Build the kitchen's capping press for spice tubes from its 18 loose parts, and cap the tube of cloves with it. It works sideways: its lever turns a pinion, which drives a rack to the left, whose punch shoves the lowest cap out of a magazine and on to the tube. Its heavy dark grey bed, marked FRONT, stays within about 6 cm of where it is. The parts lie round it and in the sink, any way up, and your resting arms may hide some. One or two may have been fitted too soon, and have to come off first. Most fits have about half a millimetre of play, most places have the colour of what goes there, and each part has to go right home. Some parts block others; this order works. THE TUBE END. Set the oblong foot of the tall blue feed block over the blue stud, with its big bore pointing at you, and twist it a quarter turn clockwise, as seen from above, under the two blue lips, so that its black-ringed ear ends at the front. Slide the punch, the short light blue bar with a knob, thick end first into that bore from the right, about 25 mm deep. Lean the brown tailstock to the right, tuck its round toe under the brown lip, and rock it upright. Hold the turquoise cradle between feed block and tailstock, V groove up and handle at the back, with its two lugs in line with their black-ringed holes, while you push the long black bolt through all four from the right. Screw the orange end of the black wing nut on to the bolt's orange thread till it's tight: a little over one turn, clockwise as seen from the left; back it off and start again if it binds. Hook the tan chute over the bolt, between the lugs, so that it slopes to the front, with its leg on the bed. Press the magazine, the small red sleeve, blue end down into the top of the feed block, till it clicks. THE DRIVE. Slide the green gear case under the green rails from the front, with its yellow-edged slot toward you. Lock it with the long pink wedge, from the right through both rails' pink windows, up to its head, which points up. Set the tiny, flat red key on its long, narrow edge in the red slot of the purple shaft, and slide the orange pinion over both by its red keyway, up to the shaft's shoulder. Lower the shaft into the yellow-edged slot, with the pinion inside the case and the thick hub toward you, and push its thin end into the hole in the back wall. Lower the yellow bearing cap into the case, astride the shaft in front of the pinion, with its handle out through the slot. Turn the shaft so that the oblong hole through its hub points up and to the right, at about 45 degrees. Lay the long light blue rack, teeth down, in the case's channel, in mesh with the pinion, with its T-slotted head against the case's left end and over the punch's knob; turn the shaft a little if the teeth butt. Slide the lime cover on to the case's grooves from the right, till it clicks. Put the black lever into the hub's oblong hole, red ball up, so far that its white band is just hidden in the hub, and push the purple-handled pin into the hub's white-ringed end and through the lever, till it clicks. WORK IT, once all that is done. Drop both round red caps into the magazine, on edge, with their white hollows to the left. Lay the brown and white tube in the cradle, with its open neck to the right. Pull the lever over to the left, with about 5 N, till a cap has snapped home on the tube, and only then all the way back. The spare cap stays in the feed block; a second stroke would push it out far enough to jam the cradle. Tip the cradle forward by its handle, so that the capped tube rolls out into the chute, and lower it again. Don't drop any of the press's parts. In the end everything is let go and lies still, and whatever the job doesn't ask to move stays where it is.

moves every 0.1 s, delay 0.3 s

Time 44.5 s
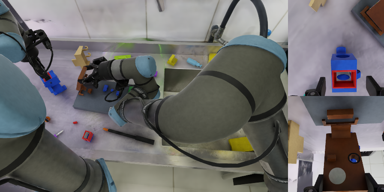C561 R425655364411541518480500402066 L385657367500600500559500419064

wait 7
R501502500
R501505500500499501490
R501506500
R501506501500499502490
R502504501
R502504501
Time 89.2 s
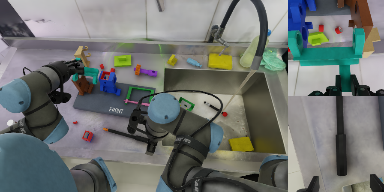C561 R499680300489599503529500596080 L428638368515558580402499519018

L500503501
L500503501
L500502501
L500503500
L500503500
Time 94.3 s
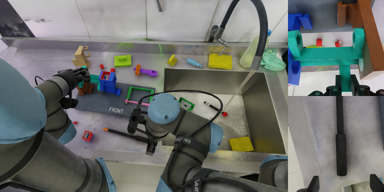C561 R499680300489599503529500596080 L428654370515559580402499519018

R499506499500500500460
R497512499500500500460
R497511499500501500460
R498511500500501500470
R499512500500500500487
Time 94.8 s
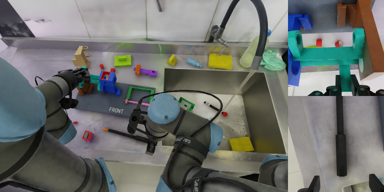C561 R498681300489599503529500596060 L428654370515559580402499519018

R499517500500500500494
R499512500
R499510500
R499509500
R499509499
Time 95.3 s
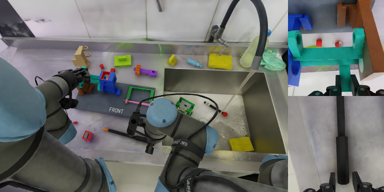C561 R498687300489599503529500596030 L428654370515559579402499519018

R500506499
R500503499
R500503500
R500502500500500500469
R500502500500500500469
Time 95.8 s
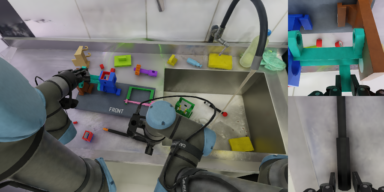C561 R497689300489599503529500596030 L428654370515559579402499519018

R500501500500500500471
R501500500500500500479
R501500500500500500480
R501500500500500500480
hold
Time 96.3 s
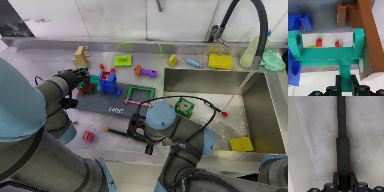C561 R497690300489599503529500596021 L428654370515559579402499519018

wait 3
R500494500
R500488500
R499489500
R499488500
R499487500
R499482500
R499483500
R500483500
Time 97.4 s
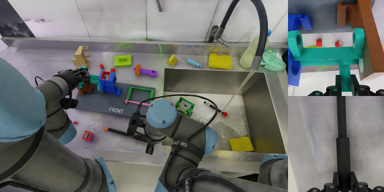C561 R498686300489599503529500596021 L428654370515559579402499519018

R500483500
R500488500
R499494501
hold
hold
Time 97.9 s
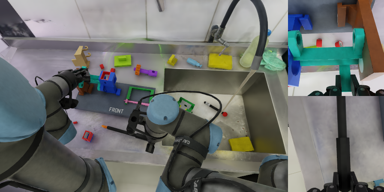C561 R498679300489599503529500596021 L428654370515559579402499519018

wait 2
R499497512501499500490
R500491541505497500490
R504483577510494500490
R513478600513493498490
R520479598512493497490
R520485571508496497490
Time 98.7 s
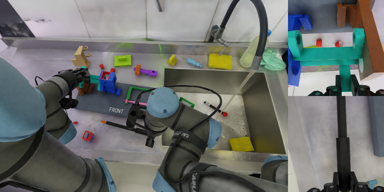C561 R498675312489599508526495596021 L428654370515559579402499519018

R512494535504498499490
R504498509
hold
hold
hold
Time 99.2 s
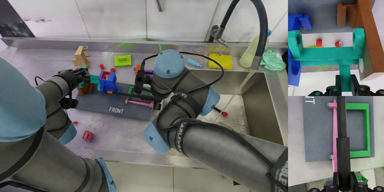C561 R504669340490598519520483597021 L428654370515559579402499519018

R497500505
R494500510
R494500510
R494500507
R493500506
R491500506
R491501503
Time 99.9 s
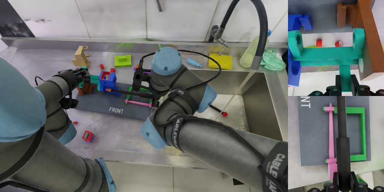C561 R503669343490598519520483597021 L428654370515559579402499519018

R491500501
R490500501
R490500502
R490501502
R490500502
